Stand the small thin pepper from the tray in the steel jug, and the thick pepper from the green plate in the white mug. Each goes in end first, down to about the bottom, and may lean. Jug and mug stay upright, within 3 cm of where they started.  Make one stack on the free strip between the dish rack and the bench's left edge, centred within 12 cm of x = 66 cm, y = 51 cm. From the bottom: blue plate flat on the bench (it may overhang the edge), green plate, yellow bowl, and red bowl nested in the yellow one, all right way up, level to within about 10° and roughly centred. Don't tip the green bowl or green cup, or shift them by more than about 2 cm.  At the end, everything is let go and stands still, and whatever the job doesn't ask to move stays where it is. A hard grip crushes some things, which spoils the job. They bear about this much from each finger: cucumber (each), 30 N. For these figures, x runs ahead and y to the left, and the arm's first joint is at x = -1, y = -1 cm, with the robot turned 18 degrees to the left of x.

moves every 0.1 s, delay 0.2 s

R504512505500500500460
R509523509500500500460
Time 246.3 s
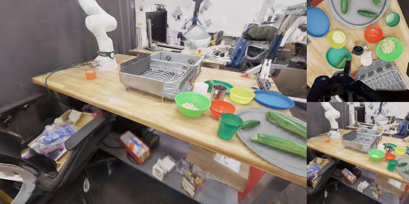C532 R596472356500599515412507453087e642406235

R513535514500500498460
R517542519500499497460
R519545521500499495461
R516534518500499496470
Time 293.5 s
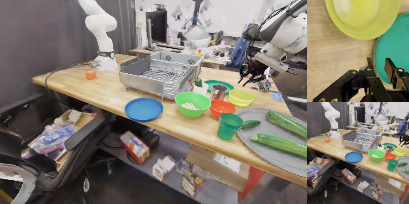C532 R626580426469594518421465550026e644452319

R500501507
R501498504
R502497501
R501497499
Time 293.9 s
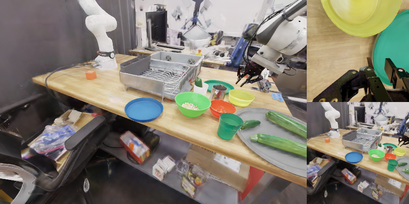C532 R625582429470593519420465549026e644455320

R501498497
R501499496
R500499496
R500499496
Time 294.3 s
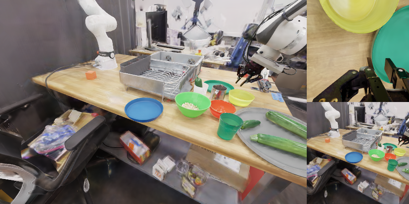C532 R626582430470593519421464550026e644455320

R499499496
R499499496
R500499496
R500499497
R500498497
R500498498
R500498498
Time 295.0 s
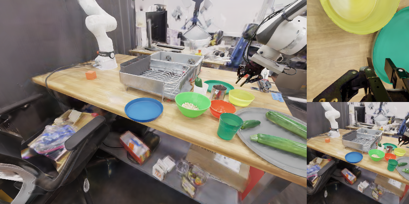C532 R626582429470594518421465550025e644455320

R500498498
R500498498
R500498499
hold
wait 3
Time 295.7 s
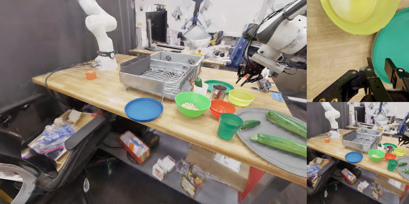C532 R626581429470594518421465550026e644455320

hold
R497512503
R493522506
R490532508
R488539511
R491535514
R494529516503501500500
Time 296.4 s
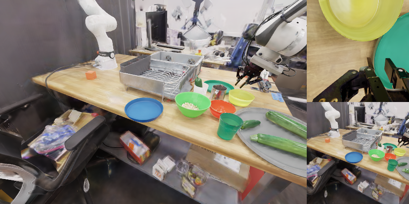C532 R623586427470594516420466550026e643457321

R498519517504501500500
R500512517504501500500
R501508517504501500500
R501507516504501500500
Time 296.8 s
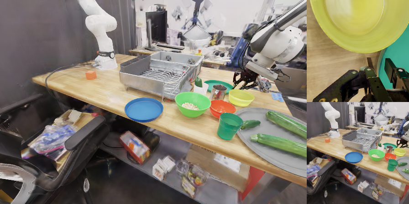C532 R622591427469594515420466550026e642461322

R500508514504501500500
R500508513504501500500
R500508511503501500474
R499507508502501500474
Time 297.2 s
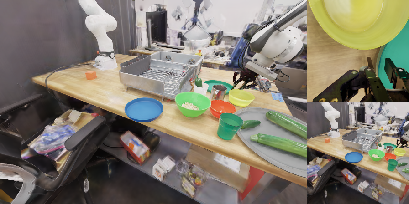C532 R622591429470594516420466550026e642462323

R498503506502500500477
R498500504501500500486
R499498501
R500498499
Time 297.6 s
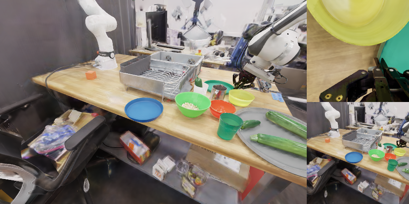C532 R622594431470594519421465550003e642465324

R500498498
R500498498
R500498498
R500498498
R500498498
R500498498
R500489497
R499480495
R494466501
R489455506
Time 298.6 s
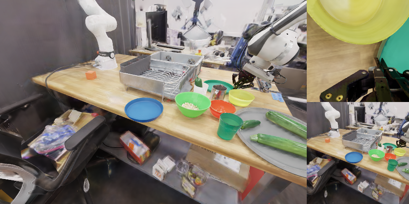C532 R622593432470593519421464549003e642464323

R485455507
R485459507497500500497
R491474502497500500497
R498487499496500499497
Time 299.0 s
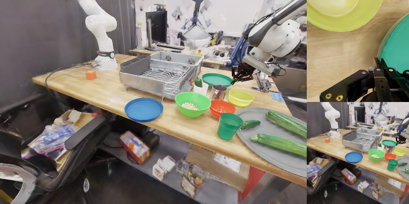C532 R618580436469593521421463548003e640460322

R503497495496500499497
R505501494496501499497
R504501495496501499497
R503501495497501500497
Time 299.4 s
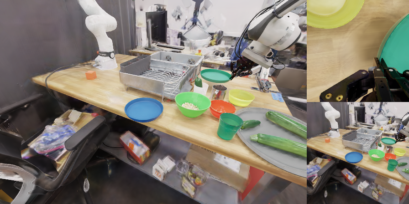C532 R616577437469593521421463548003e639458321

R501499497
R500498498
R500498499
R500498499
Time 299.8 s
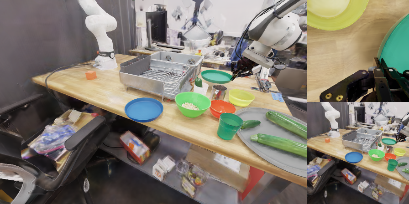C532 R617578436470593519421464549003e639458321

hold
hold
hold
hold
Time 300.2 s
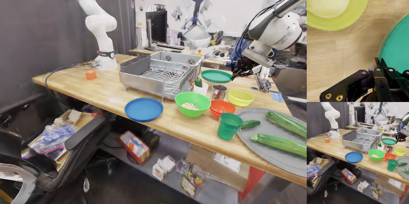C532 R617577436470593519421464550003e639457321

hold
R492491503
R485482506
R471466513
R461454518
R453448520
R449447519
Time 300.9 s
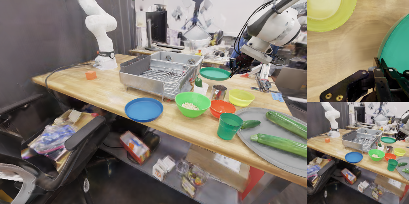C532 R611570438469593519421464550003e636455320

R441451516
R428455513
R434469504500499500497
R446481498
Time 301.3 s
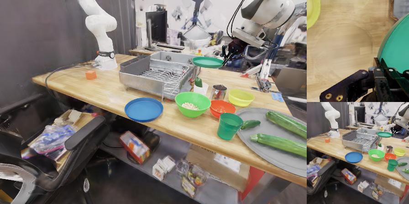C532 R595553442469593519421464550003e629452319

R456488496
R474495497
R474498494500494499497
R471499490500489499497
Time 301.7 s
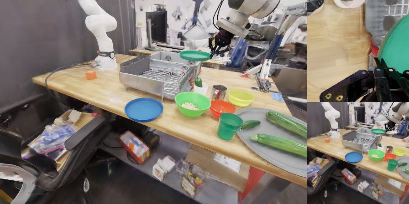C532 R577547441469593518421464549003e622451317

R464499487501485499497
R469499490501487500497
R466502487501485501497
R465504485501483501497
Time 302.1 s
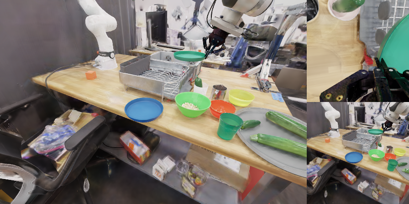C532 R568546437469594514416466542003e619451316

R462506482501481501497
R469506487502485501497
R468509486502484501497
R467512484502483501497
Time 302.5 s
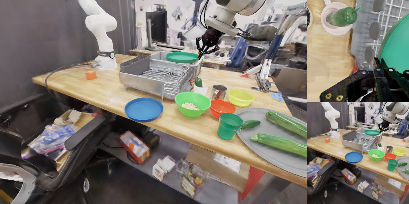C532 R558546431467594510411466531003e617451316

R463515481501481501497
R470514486501485501497
R469516485501485501497
R468517484502483501497
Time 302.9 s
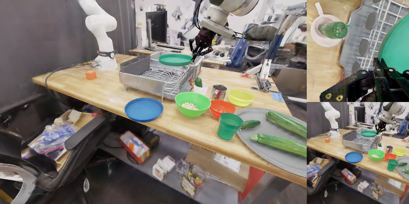C532 R549548424467594505407467518003e614452315

R464519481502481501497
R471517487501485502497
R470518486501485502497
R469519485501483502497
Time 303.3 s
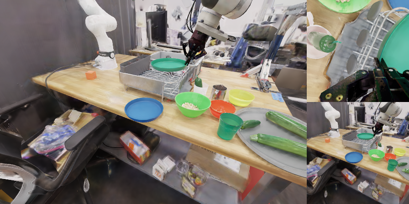C532 R540552417467594500406467505003e611453315

R465521482502481502497
R470518488502485502497
R469520487502485502497
R469522486501484502497
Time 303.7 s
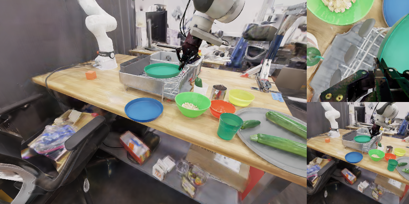C532 R531556410468595495406468491003e608455315

R466525483501482503497
R472521489501485503497
R472525489501485503497
R471527488501484503497
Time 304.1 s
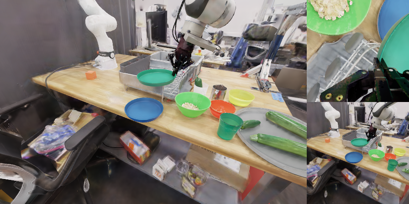C532 R523561403469595490408468479003e605458315

R469531485501482503497
R474529489501485502497
R475540486500487502497
R500500500500500500497
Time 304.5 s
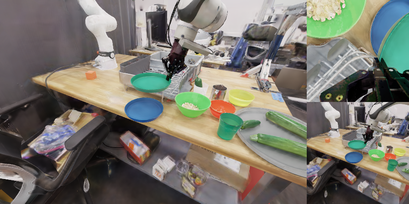C532 R517563399470595487412468466003e602462314

R500500500500500500497
R503500502
R503500501
R502500501
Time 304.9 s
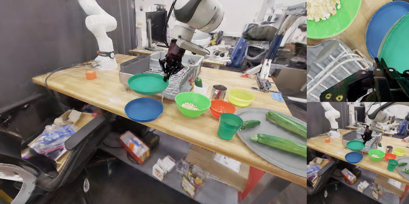C532 R515564398471595486412468465003e600462314

R502500501
R497497491500506500497
R492493482499513500497
R486492470499519500497
R480491461500524500497
R480497455500526501497
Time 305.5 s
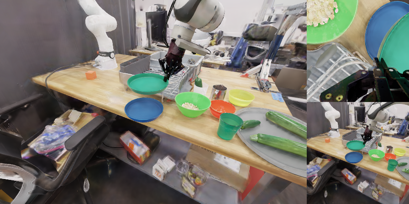C532 R514563395471595487409469474003e600459312

R483503453500527500497
R489513455500528500497
R493519458500529500497
R497527464500529501497
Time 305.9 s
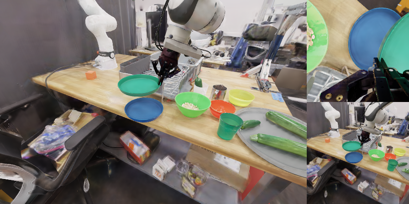C532 R506563382470595493405470499003e597451306

R499533469500529501497
R504537479501528501497
R507536488501526501497
R506529495501520501497
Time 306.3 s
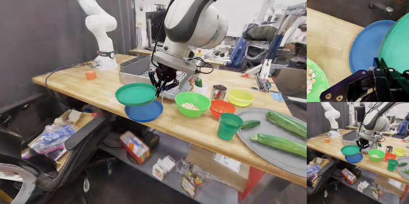C532 R505573371470596500408471526003e592447301

R504526501501517502497
R502524505501514502497
R500523506502513502497
R499521506502511502497
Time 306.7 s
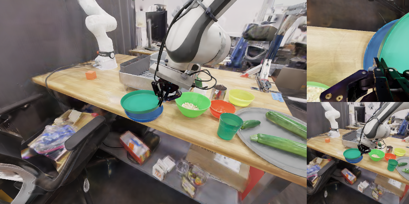C532 R508580369472596505414473543003e589448299

R497519505502509502497
R496517503502506503497
R495516503502504503497
R495516504502503503497
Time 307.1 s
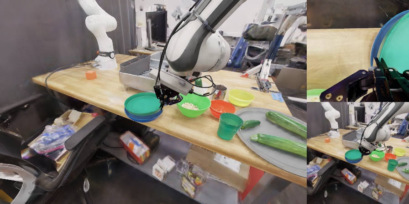C532 R510585370473596507418473550003e587450299

R495516503502502502497
R494514504502502502497
R493511504502501503497
R492508505503501503497
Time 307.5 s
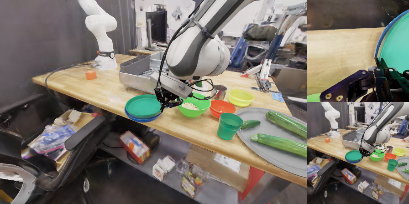C532 R510587369474596507418474551003e587452299

R492507505503501503497
R492506505502501503497
R492506504502501503497
R492506503
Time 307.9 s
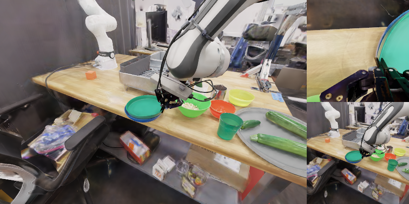C532 R510588370473596508418473551003e586452299

R493505502
R495504501
R497502502
R499500502
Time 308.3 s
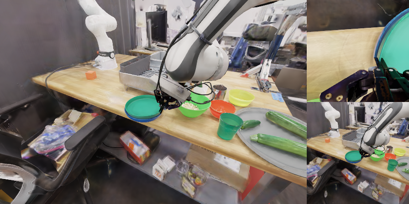C532 R509589370471595509420471552003e586454300

R500498501
R501498500
R501498500
R501499499
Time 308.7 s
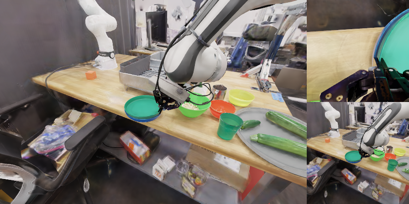C532 R508590371471595510419470551003e586455300

R501499499
R502499499
R502499499
R502499499
R502499499
R502499499
R501499499
R501499498
R501499498
R501499498
R501499498
R501499498500500500523
R501499498500500499523
R501499499500500499521
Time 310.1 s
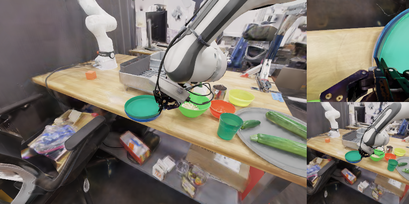C532 R508590371471595509420470551004e586455300

R501499499500500499512
R501499499
R502500499
R502500499
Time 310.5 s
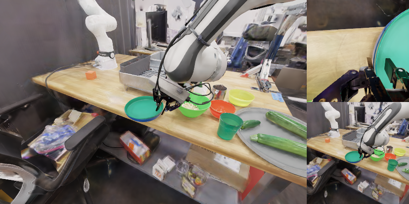C532 R508589371471595510420470551026e586454300

hold
hold
hold
hold
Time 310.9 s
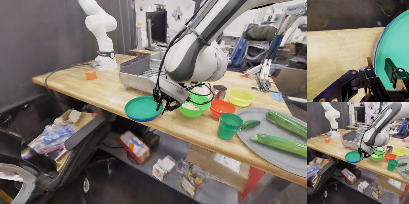C532 R508589371471595510419470551026e586454300

hold
R504488498
R507477497
R515457496500499500500
R522441495500498500500
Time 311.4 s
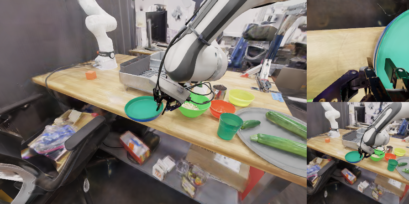C532 R509588371471595510419471551026e587451299

R534433496500497499500
R544430498500495499500
R550443501501495498500
R552457504501495499500
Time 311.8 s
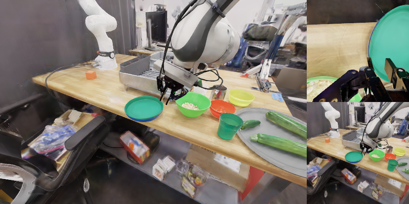C532 R515571371472595510419470550026e592440295

R550470506501495499500
R536483504501495499500
R533490506501496499500
R533493508501495500500
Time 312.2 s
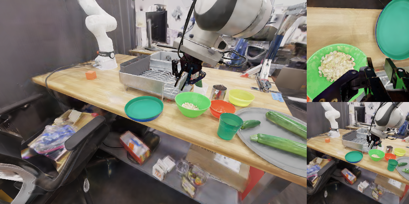C532 R530559374473596510417472548026e601430291

R538493512501495500500
R530494511501496501500
R532494512501496501500
R532495512501496501500
